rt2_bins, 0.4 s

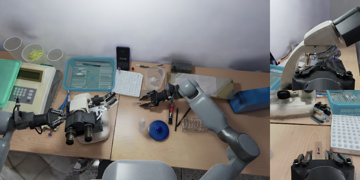R 518 -57 6, -2 77 -64, 100 3 0, 38. L 355 240 225, 26 -93 -25, -96 -27 0, 0. Camera 65 -24 1069, 45 0 -89, 2 -100 1

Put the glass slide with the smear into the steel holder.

0 128 127 128 129 128 128 212 128 128 128 128 128 128 255
